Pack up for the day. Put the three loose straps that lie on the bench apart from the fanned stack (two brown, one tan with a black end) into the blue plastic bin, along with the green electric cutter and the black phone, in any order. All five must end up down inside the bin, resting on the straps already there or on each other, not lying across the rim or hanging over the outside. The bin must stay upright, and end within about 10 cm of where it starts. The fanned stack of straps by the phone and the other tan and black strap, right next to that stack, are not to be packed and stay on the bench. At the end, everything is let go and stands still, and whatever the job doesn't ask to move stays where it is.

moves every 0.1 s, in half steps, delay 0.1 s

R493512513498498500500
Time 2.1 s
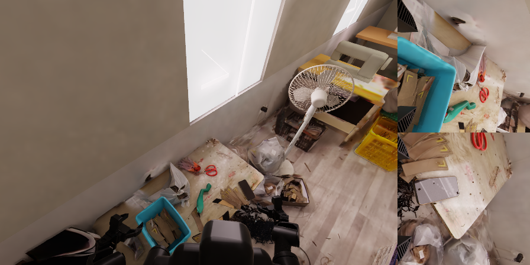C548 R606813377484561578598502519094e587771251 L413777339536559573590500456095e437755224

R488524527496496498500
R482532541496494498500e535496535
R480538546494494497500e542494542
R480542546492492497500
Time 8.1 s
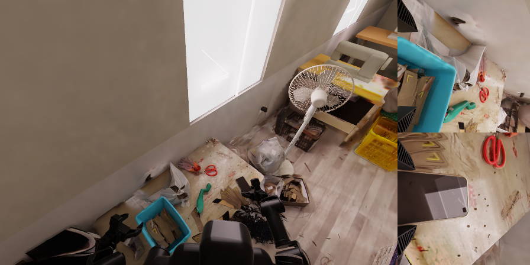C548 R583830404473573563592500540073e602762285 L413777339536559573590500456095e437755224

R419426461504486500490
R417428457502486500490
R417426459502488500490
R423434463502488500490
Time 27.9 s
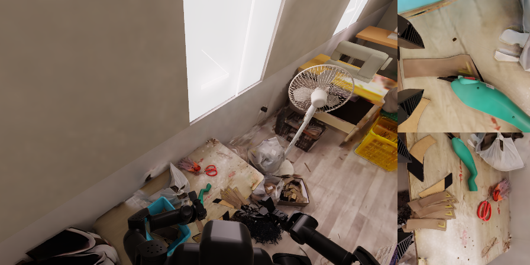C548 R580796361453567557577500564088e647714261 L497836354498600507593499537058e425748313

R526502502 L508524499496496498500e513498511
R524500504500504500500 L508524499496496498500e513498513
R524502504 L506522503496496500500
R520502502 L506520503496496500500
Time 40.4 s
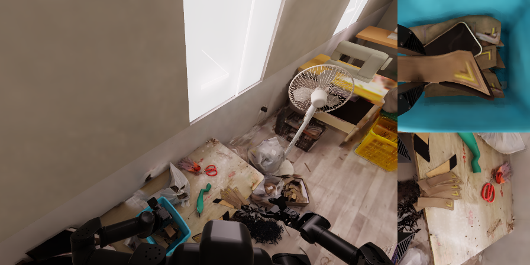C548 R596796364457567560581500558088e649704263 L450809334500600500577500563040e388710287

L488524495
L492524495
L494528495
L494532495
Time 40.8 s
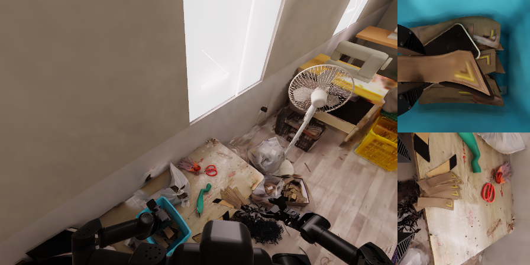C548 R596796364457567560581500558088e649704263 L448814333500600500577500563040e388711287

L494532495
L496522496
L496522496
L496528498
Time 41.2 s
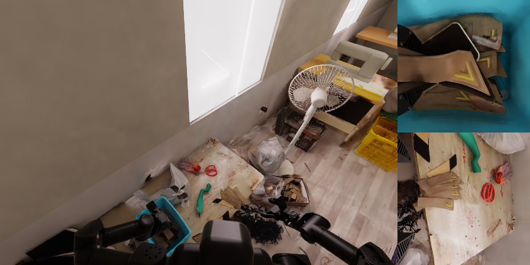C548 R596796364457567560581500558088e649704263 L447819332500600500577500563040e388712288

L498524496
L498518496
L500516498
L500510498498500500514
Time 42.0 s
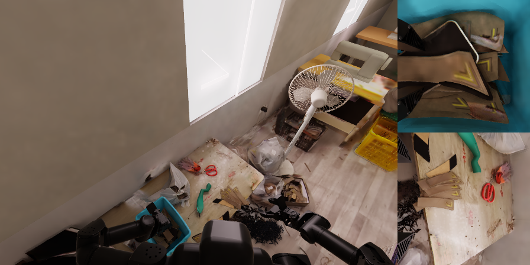C548 R596796364457567560581500558088e649704263 L446824332500600500577500564051e389714289

hold
hold
hold
L518476502500502500500
L538450501500506500500
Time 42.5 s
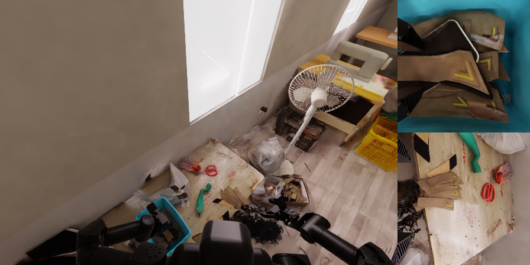C548 R596796364457567560581500558088e649704263 L446824332500600499577500563051e389714289

L562428505502510498500
L572418506502512498500
L576428509502516498500
L574444508502520498500
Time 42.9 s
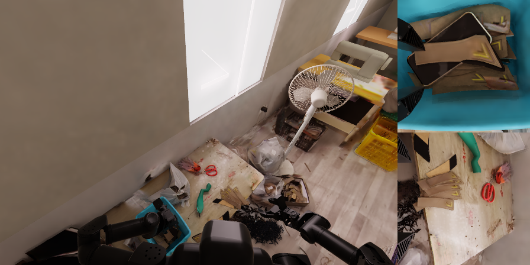C548 R596796364457567560581500558088e649704263 L457810332499600499582502558051e390714292

L544470504500512498500
L516490503
hold
Le499506492
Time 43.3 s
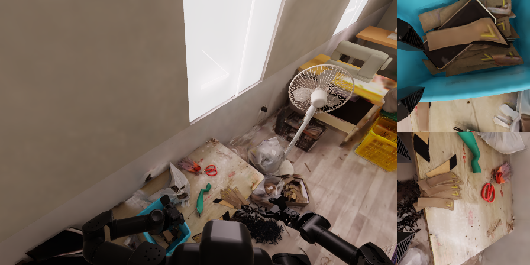C548 R596796364457567560581500558088e649704263 L465804333500600499586501552051e392716297

Le499506492
hold
hold
hold
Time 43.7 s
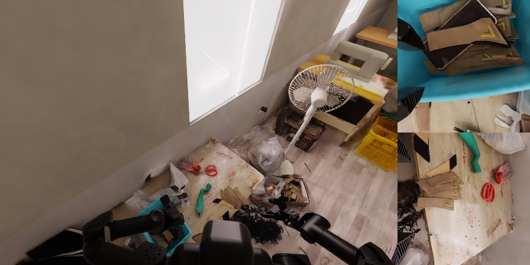C548 R596796364457567560581500558088e649704263 L465804333500600499586501552051e392717296

hold
hold
hold
L518486500500512500500
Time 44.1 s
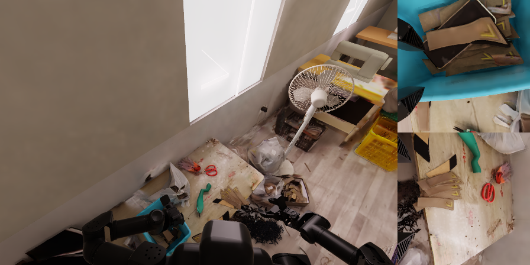C548 R596796364457567560581500558088e649704263 L465804333500600499586500552051e392717296

L538470501500522500500
L558456507502530498500
L566452506502534498500
L552464505502528498500
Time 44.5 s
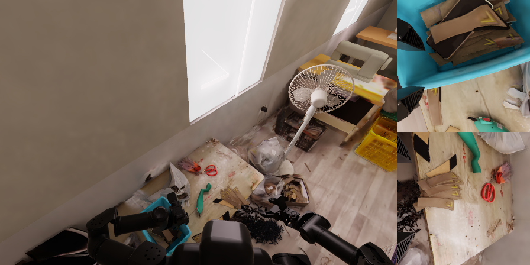C548 R596796364457567560581500558088e649704263 L473798333499600499593501537051e395719302

L536478505500520498500
L526486502500516500500
L526486504502516500500
L520490502500512500500e512482527
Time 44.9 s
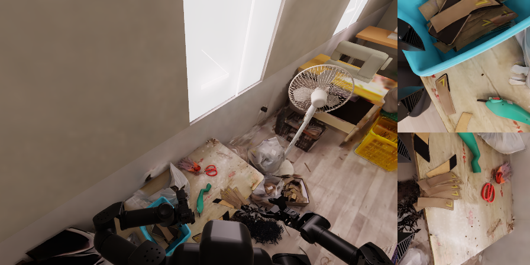C548 R596796364457567560581500558088e649704263 L480794334500600500598500522051e400720308

L522494504500512500500e513480531
L524496506500518500500
L530498503500520498500
L524498504500516500500
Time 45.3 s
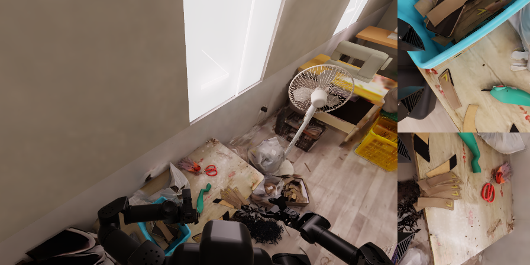C548 R596796364457567560581500558088e649704263 L485793334500600499600500510051e403718314

L522504502500518500500e519484530
L522510502500520500500e521480532
L522512504500520500500
L518510502500514500500
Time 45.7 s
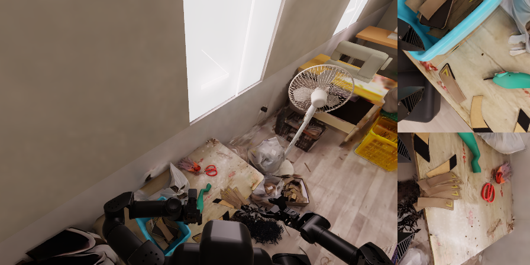C548 R596796364457567560581500558088e649704263 L490794334500600500600500498051e407716319

L514514501500514500500
L514520501500518500500e522486524
L516524503500518500500e526482528
L514522505502518502500
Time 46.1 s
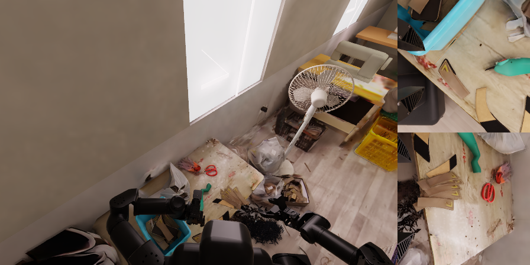C548 R596796364457567560581500558088e649704263 L494798334501600499599499484051e411716324

L508514503500510502500
L508516501500508500500
L508524501500510498500
L508528497500514500500e521492518
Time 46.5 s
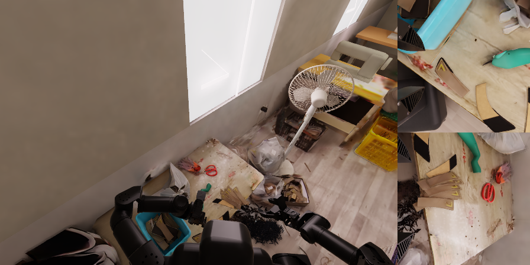C548 R596796364457567560581500558088e649704263 L496801335500600500597500476051e415715327

L508528497500514502500e522492520
L506520503500512502500
L506522503498510500500
L506526503500510500500
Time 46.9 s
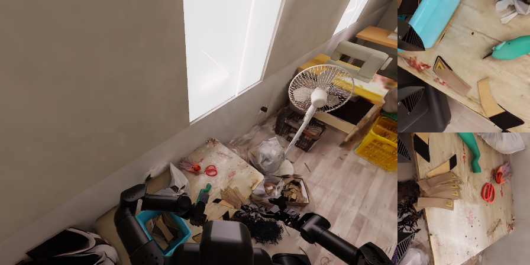C548 R596796364457567560581500558088e649704263 L498806335500600500594500466051e419715330

L506530499500512500500
L508530497498512500500
L506524499500508500500
L506524499500510500500
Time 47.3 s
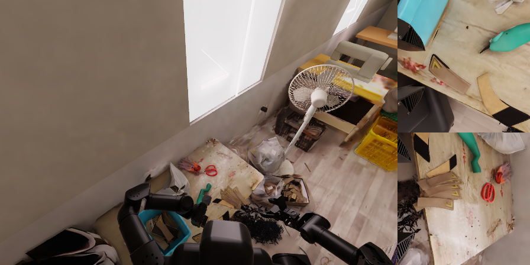C548 R596796364457567560581500558088e649704263 L500812335500600500591500458051e423716331

L506526497498512500500
L506528499500512500500
L506530499500512500500
L506524497498510500500
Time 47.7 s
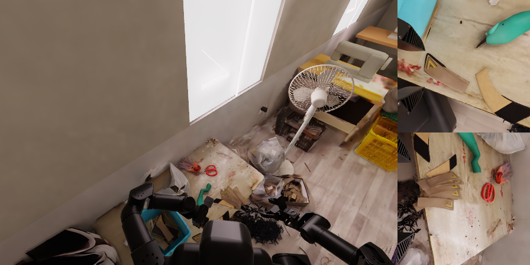C548 R596796364457567560581500558088e649704263 L501817335500600500587500451051e426718333

L506524499500510500500
L506526501500510500500
L506528497498512502500
L506528499500512502500
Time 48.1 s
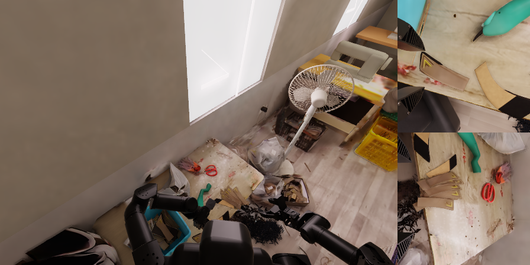C548 R596796364457567560581500558088e649704263 L503822335500600500583500444051e430720334

L506524499500510500500
L504524496498510500500
L506526499498512500500
L506530499500512500500e516520499
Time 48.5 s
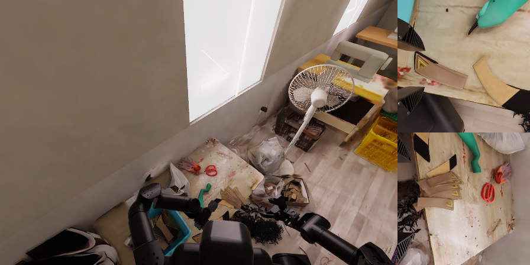C548 R596796364457567560581500558088e649704263 L504827336500600500578500437051e434722335

L506530499500512500500e516522497
L508524495498508500500
L508520499500508500500
L506522501500510500500
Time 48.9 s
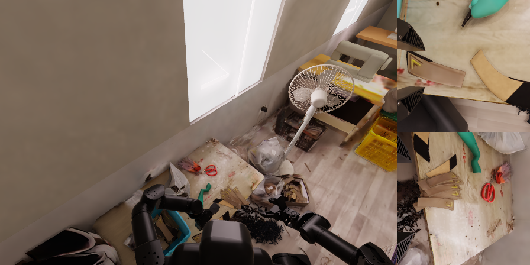C548 R596796364457567560581500558088e649704263 L505832335500600500573500432051e437725335

L504522496498510500500
L504520498498508500500
L504520498500508500500
L504518498500506500500
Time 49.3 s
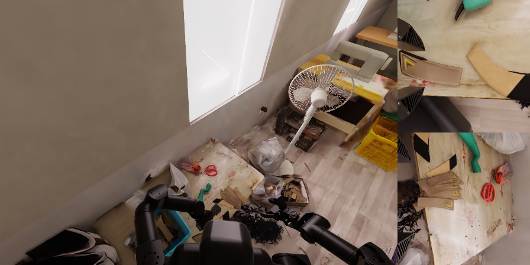C548 R596796364457567560581500558088e649704263 L507837336500600500567500426051e441726336

L502514496498504500500
L502512498500506500500
L502512498
L502512496498504500500
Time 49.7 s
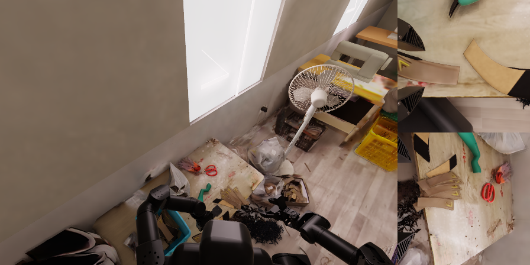C548 R596796364457567560581500558088e649704263 L507839336500600500565500424051e443727336

L502512498498504500500
L502510498500504500500
L502510496500504500500
L500508496500504502500
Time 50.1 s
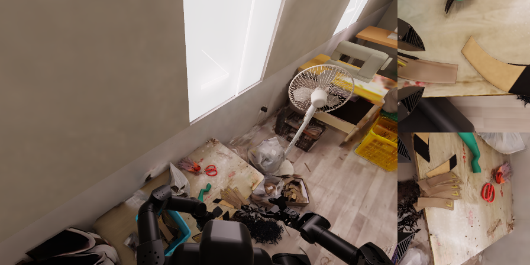C548 R596796364457567560581500558088e649704263 L508841336500600500562500421051e445728336

L500508498500504502500
L502508498e503512494
L502510498498504500500e501514494
L502510498
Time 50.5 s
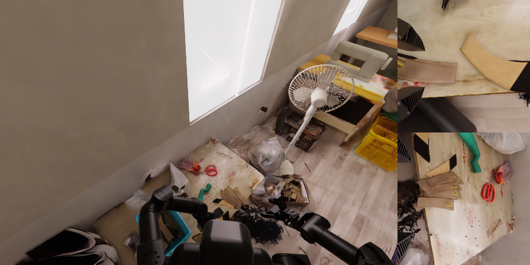C548 R596796364457567560581500558088e649704263 L508843336499600500559500420051e446729336

L502508500500502498500
L504506498500504498500
L504508496
L502508496500502500500
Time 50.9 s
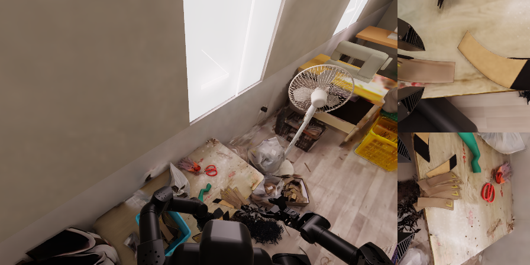C548 R596796364457567560581500558088e649704263 L509845336500600500558500418051e447731335

L500504498
hold
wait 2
L500504498
L500508498
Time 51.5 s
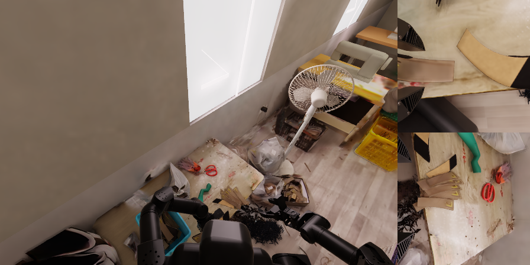C548 R596796364457567560581500558088e649704263 L509845336500600500557500418051e447731335

L500508498
L500508498
L500508498
L500510496
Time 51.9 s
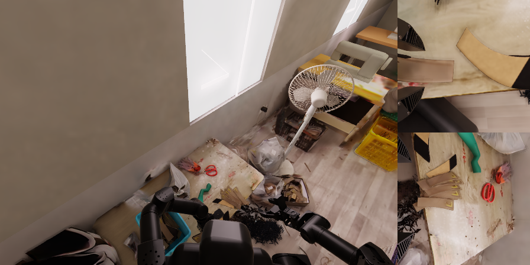C548 R596796364457567560581500558088e649704263 L509847336500600500557500418051e448732335

L500510498
L500508498
L500508498
L500508498
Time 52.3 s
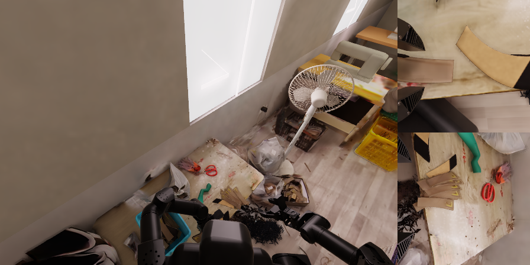C548 R596796364457567560581500558088e649704263 L509848335500600500557500418051e448733335

L500508498
L500508498e499516490
L500510498e499518490
L498510498
